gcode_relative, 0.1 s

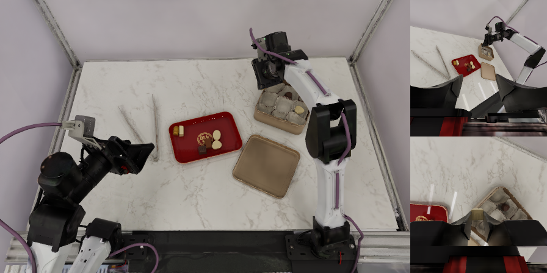R 528 -171 114, 55 18 -82, 35 -94 2, 27. L 183 194 312, 85 -51 -13, -38 -78 50, 87. Camera -169 7 955, 50 3 -86, 0 -100 -3

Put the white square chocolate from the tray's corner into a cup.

T1 G91 G1 X4.3 Y-4.7 Z-2.7 A0.0 B0.0 C0.0 S11.6
